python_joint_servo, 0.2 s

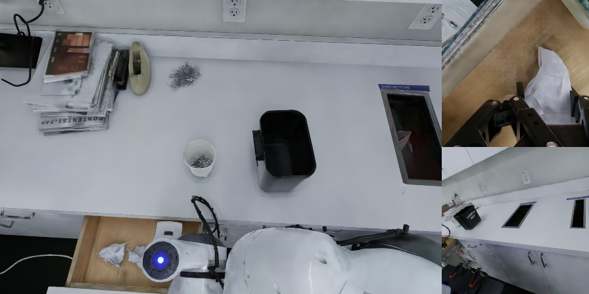R joints 43 45 15 -110 -39 160 45, 316 551 -126, 11 10 -99, -67 74 0, 47. Camera 227 397 792, 45 0 -89, 1 -100 0
arm.servo_j([0.750, 0.792, 0.261, -1.928, -0.672, 2.801, 0.786])
arm.gripper.move(0.047)

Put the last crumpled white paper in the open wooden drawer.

arm.servo_j([0.792, 0.831, 0.219, -1.898, -0.700, 2.832, 0.827])
arm.gripper.move(0.008)
